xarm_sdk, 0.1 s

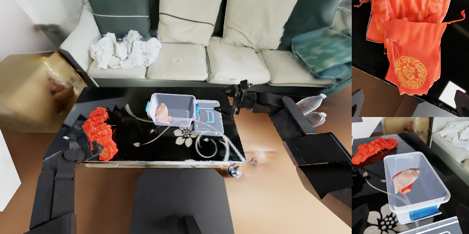R 544 -166 289, 31 91 -29, 95 -33 0, 99. L 351 459 109, 38 3 -92, 46 -87 16, 99. Base. Camera 217 27 696, 50 1 -86, 0 -100 -1
right.set_servo_cartesian([543.5, -165.9, 289.3, -179.4, -73.2, 70.3])
right.set_gripper_position(844)
left.set_servo_cartesian([350.6, 459.4, 109.2, 170.1, -20.2, 31.4])
left.set_gripper_position(840)
base.move(0.0, 0.0, 0.0)

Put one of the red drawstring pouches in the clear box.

right.set_servo_cartesian([543.4, -165.9, 289.0, -179.3, -73.2, 70.2])
left.set_servo_cartesian([351.4, 459.8, 105.5, 170.4, -20.3, 31.1])
base.move(0.0, 0.1, 0.0)
